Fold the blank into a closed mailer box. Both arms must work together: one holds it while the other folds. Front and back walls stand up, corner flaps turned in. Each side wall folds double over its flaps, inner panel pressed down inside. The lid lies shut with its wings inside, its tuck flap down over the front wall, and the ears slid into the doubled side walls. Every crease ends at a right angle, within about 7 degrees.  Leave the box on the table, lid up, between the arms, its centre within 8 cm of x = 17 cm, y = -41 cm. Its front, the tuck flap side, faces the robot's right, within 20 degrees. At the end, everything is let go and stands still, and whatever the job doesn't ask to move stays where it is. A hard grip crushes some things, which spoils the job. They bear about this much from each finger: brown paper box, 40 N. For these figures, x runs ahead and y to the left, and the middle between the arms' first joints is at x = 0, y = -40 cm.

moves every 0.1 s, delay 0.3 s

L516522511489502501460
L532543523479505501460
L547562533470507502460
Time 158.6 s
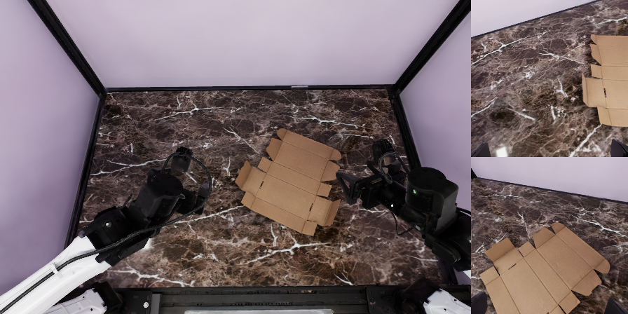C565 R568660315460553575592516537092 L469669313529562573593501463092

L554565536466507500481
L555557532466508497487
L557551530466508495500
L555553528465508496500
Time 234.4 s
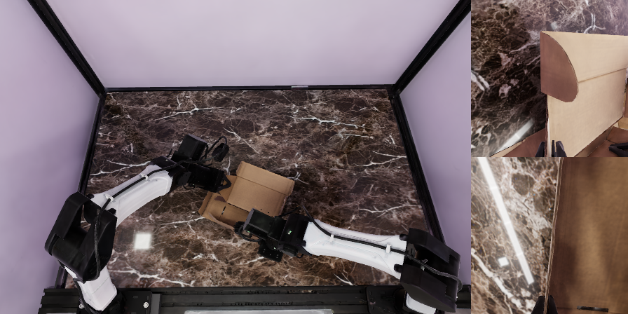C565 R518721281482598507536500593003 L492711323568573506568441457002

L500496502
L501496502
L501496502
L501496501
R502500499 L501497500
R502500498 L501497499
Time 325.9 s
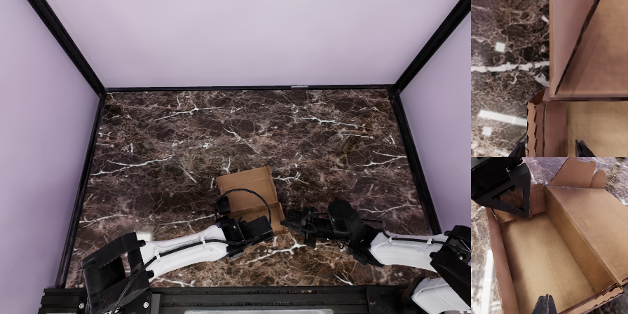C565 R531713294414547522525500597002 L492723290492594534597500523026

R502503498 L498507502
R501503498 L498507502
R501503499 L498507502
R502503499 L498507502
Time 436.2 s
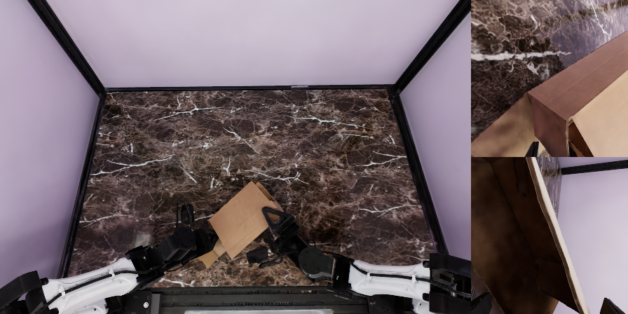C565 R517695294438523575495404526086 L484715286562565543566427517015

hold
hold
hold
hold
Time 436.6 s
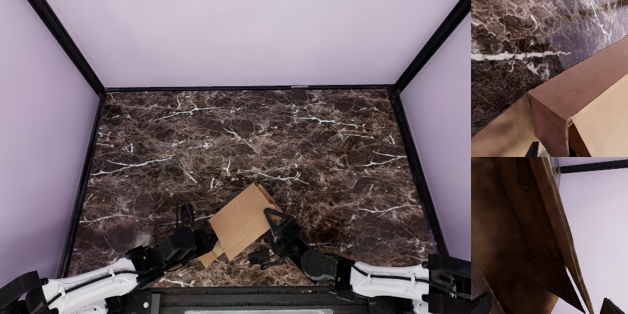C565 R518695294439522576496403524086 L484715286562565543566427517015

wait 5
R499502500500498498500 L500501501499499501500
R497502501501496498500 L500501501498498502500
R496502502501494497500 L501502502497498503500
R495502503500492497500 L502502503497497504500
R494502504500492497500 L504499505497497504500
R494502505499492497500 L505498506497497504500
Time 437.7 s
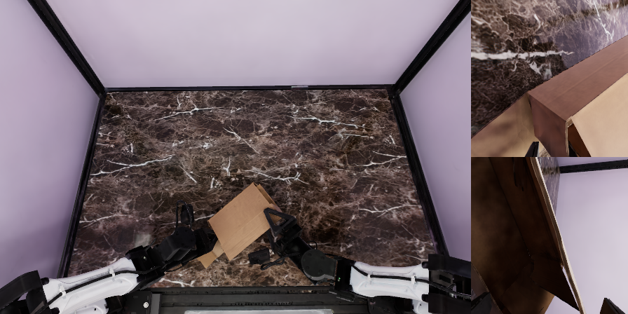C565 R517695293438522575494403524086 L483716285560567542567428519015

R494502504499492497500 L505499506497497504500
R493502503498492497500 L504501506496498505500
R493502503498493498500 L503502506496498506500
R493502503497493498500 L502503506495499507500
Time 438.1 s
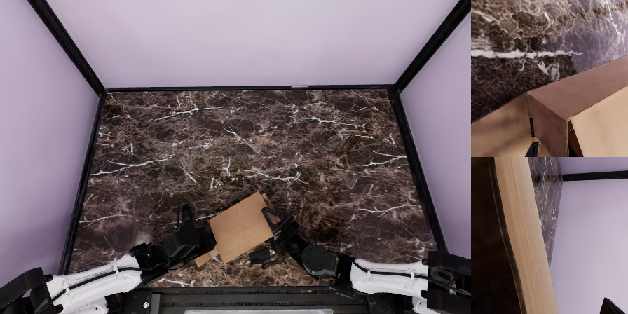C565 R517696295434524571491403523086 L484717286557571541569431523015

R493500503498494499500 L503503504495500506500
R493499503498495499500 L502503504495500506500
R493497500500497499500 L502503504496502505500
R494496498501498499500 L503502504496503505500
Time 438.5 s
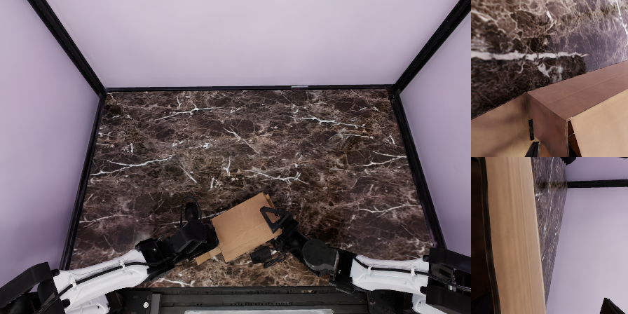C565 R516698295431527568487404525086 L486718288553576538573436526015

R494494499 L503500504497503503500
R495494501 L502499502499503503500
R495495501 L502498501500503502500
R495495501 L502497501501503501500
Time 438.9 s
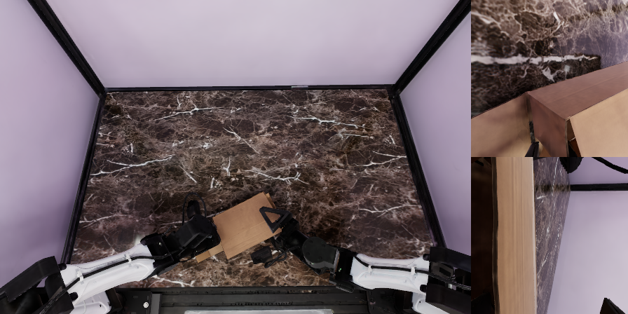C565 R516698295431528567485404525086 L486720289550580535575440529015

R495494501 L502497502501503501500
R495495501 L503497502501503501500
R495494501 L503497502
R495494501 L502497501
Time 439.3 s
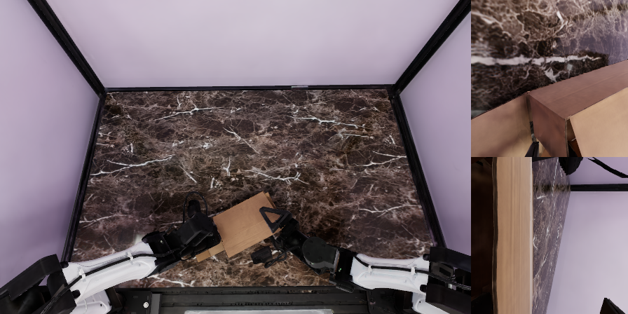C565 R516699295431528567485404524086 L486720288549580534576441529015

R497497500 L501498501
hold
hold
hold
